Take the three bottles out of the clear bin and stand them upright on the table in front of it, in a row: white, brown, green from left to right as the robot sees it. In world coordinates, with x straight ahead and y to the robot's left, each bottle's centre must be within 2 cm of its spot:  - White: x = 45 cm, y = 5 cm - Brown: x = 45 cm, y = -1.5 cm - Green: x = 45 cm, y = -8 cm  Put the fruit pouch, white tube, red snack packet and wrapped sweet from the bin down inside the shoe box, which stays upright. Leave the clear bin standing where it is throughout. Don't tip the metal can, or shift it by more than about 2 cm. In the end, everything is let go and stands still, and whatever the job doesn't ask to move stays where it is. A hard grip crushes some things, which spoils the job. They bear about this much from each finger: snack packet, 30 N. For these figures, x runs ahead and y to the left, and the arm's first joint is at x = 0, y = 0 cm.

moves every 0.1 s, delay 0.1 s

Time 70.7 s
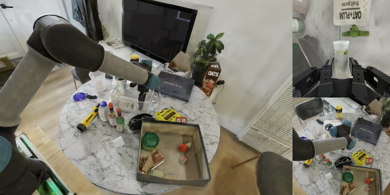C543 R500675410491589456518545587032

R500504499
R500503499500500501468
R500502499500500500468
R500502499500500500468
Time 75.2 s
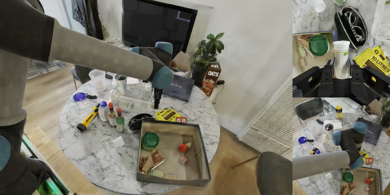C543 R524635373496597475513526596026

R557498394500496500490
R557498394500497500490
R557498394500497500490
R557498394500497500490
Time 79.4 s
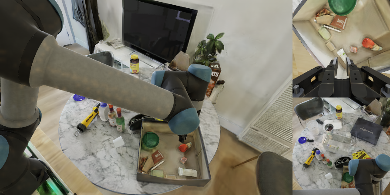C543 R542634336497597474567521571018

R433494599500532491500
R432495599499532491500
R432496600499532492500
R432496600499532492500
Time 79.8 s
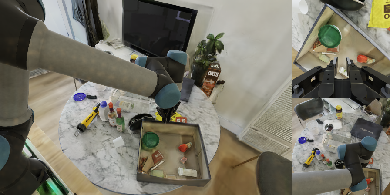C543 R526633359497597475585516551018

R432496600500531492500
R432496600500531492500
R432495600500531491500
R432496600500532491500
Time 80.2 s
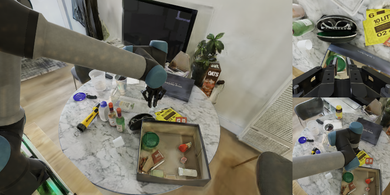C543 R510633383496597475596511527018

R432499600500532491500
R433502599500533491500
R441521584500528493500
R449539569500523494500
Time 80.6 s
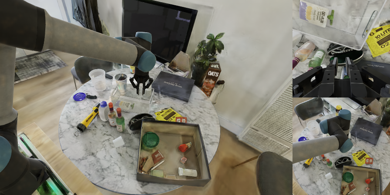C543 R493635408497597476600503498018

R463558544500516496500
R476572525500510498500
R485574510500505499500
R491571502
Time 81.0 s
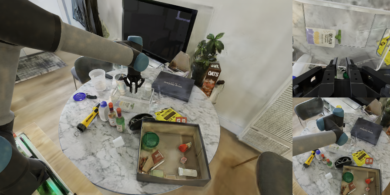C543 R487650416496597476599500487018

R494558498
R496546497
R497532498
R498523499
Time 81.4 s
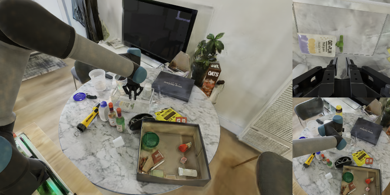C543 R486662415496597476599500487018

R499514500
R499508500
R499504501
hold
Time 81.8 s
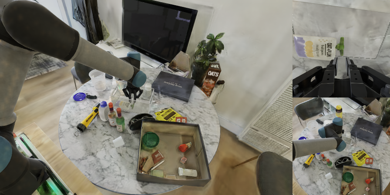C543 R486665415496597476599500487018

hold
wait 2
R500508499502500499500
R501517497503500499500
R501523495504500499500
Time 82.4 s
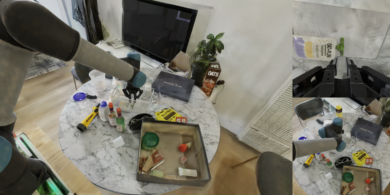C543 R485666415497597476599500487018

R501526494503500499500
R501524494
R501522494
R501517495
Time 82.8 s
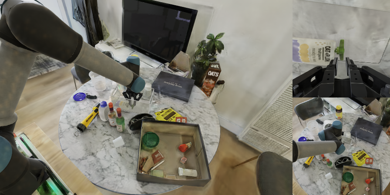C543 R485672414498598479599500487018

R501513496
R501510497
R501508497
R501508497
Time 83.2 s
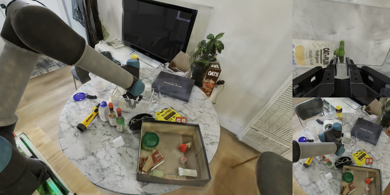C543 R485675413498598479599500487018

R501507497
R500507497
R500507497
R500506498
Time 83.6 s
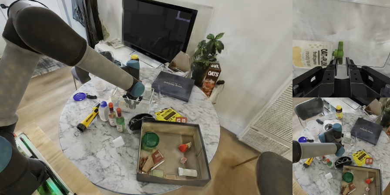C543 R485677413498598479599499487018

R500505498
R501503498500500501482
R501502498500500501482
R500502498500500501482
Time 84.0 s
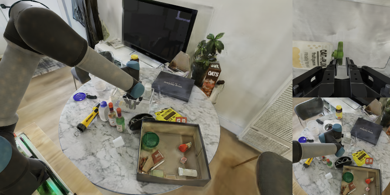C543 R486677413498598479599500487018

R500501498
R500501499500500500494
R500500499500500500495
R501493500500500500495
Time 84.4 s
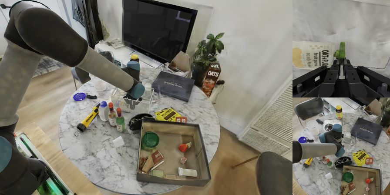C543 R486678412497598479599500487005

R502486502500500500495
R503471505
R505457509
R508441513
R509430515
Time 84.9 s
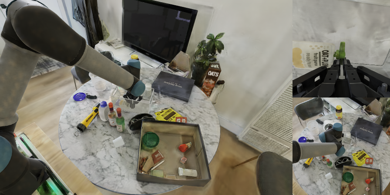C543 R486670413496598479599501487005

R509422517
R509418518
R508426517
R506435515
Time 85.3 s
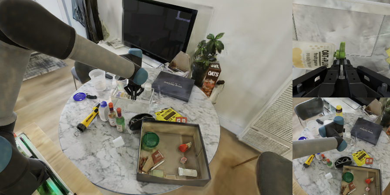C543 R488655416496598479599501487005

R505450513
R503462510
R502474508
R501482506
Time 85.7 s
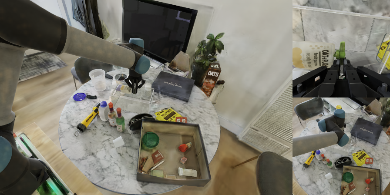C543 R489645418496598479599501487005

R500487505
R500490505
R500492504
R500495503
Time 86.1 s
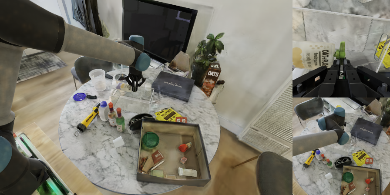C543 R490643419497598479599500487005

R500497502
hold
hold
R500502500
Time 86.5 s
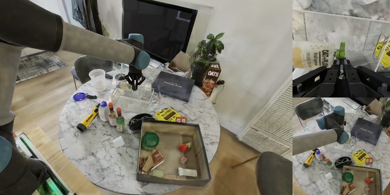C543 R490642419497598480599500487005

R500502499
R500502499
R500502499
R500502499
R500502499
R500502499
R500502499
R504498491499504500495
R508494484499508500495
R519488465500516500495
R528481449500524500495
R538481430500532500495
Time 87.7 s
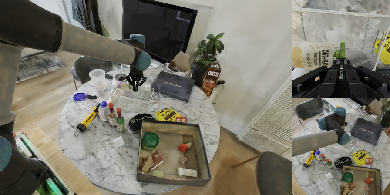C543 R492641415496598479598500479005

R546482416500538500495
R551485406500542500495
R554488400500544500495
R556491397500545500495
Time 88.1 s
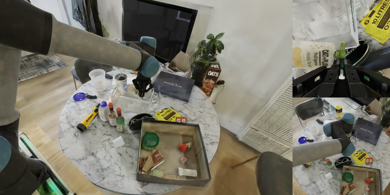C543 R503637395489598482586500449005

R556492396500545500495
R557493395500546500495
R557493395500546500495
R557493395500546500495
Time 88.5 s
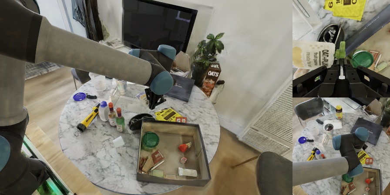C543 R517636370483598487561500421005

R557493395500546500495
R555504399500546499495
R553516403500546500495
R541541424500535500495
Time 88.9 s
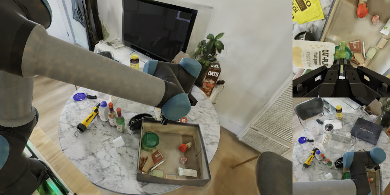C543 R530636345480598494528500404005

R530562443500524500495
R518579464500513500495
R509590479500507500495
R503589489500503500495
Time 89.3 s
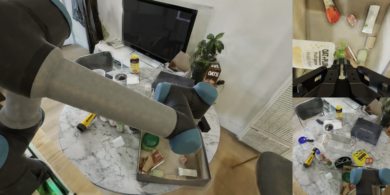C543 R537651332479598498509500400005

R500584494
R499569497
R498555498
R499539499
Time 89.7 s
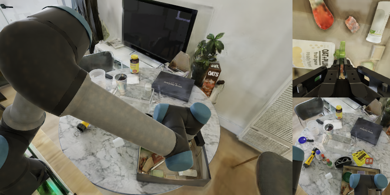C543 R537670331479598498507500400005

R499527499
R499517499
R500510499
R500505499500500500516
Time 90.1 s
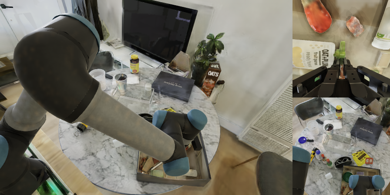C543 R537676331479598498507500400005

R500503499500500500516
R500501499500500500516
R500501499500500500516
R500501499500500500507
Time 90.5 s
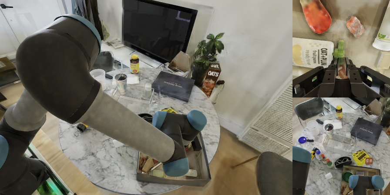C543 R537677331479598498507500400021

hold
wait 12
R500491500
R500482500
R500463500
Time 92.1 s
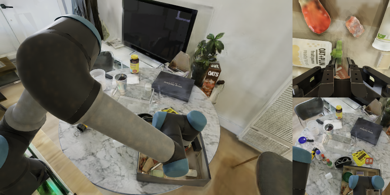C543 R537676331479598498507500400021

R501446500
R503425501
R504409501
R504399501500500499540
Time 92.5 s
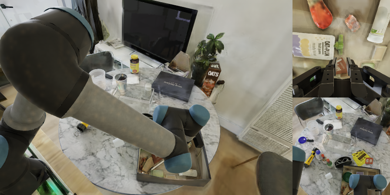C543 R537664331478598498507500400021

R504394501500500499540
R503402501500500499540
R503411501500500499540
R502428501500500499540
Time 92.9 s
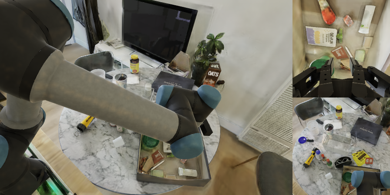C543 R538641331478598498507500400048

R502442501500500499537
R501458501500500499524
R501469501500500499524
R501479501500500499513
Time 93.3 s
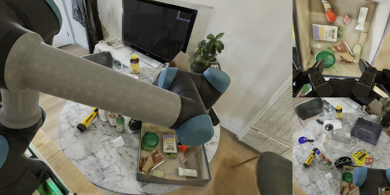C543 R538628331479598498507500400084

R501486501
R501490501
R501493501
R501494501
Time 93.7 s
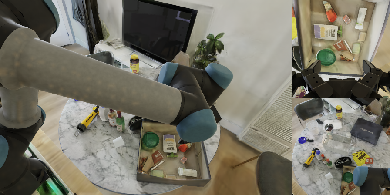C543 R538626331479598498507500400085

R501496501
hold
hold
hold
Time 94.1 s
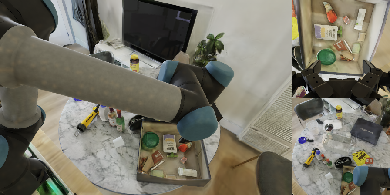C543 R538625331480598498507500400085

hold
hold
hold
hold
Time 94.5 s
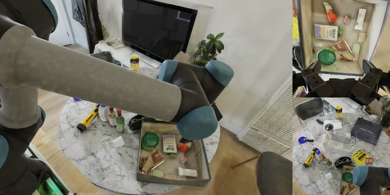C543 R538625331480598498507500400085

hold
hold
hold
hold
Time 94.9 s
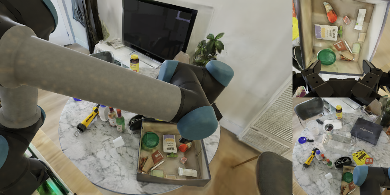C543 R538625331480598498507500400085

hold
hold
hold
hold
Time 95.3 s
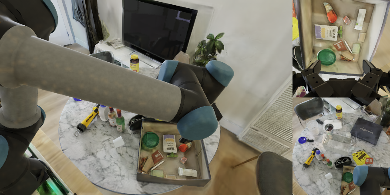C543 R538625331480598498507500400085

done
